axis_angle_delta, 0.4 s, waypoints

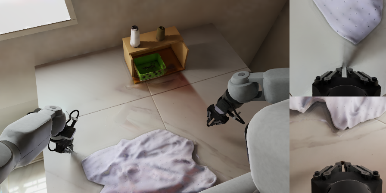R 368 -245 63, 6 11 -99, 90 42 10, 10. L 473 367 11, 0 0 -100, -81 58 0, 13. Camera 39 174 961, 52 -18 -83, -33 -94 0

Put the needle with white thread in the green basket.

right position: 12.7 3.0 2.0; rotation: 0.37 -0.65 -0.66 8.7; gripper: 0.5
left position: 0.2 -0.1 -0.4; rotation: 0.46 -0.88 0.14 0.3; gripper: 0.7
